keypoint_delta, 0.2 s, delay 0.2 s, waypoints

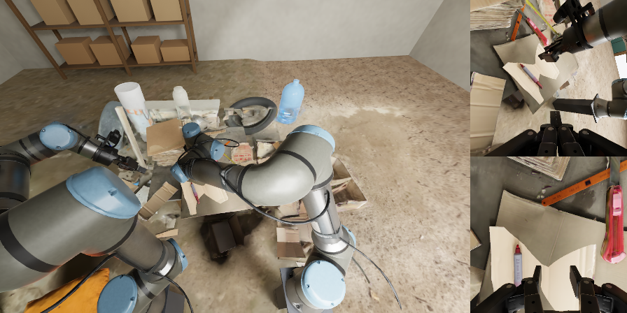R -192 814 579, 0 100 0, 89 -1 45, 42. L -403 628 470, 72 69 -1, 65 -69 -31, 0. Camera 897, -2 76 65, 100 2 0

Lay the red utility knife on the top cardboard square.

R560500590493500498507500502 L500499501496504501502498498
